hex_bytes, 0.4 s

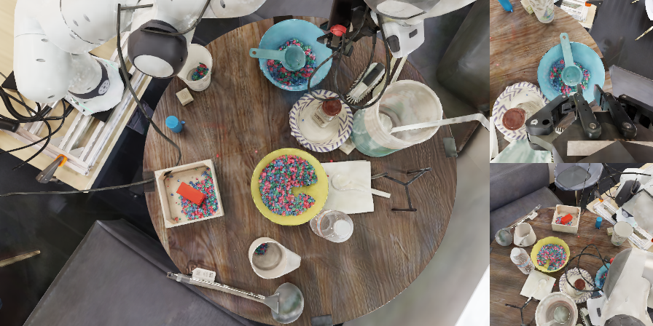R 168 766 364, -45 88 14, 21 -5 98, 23. Camera 919, 0 99 11, 100 0 0

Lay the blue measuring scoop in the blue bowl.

7FE7FA800800800800BCF
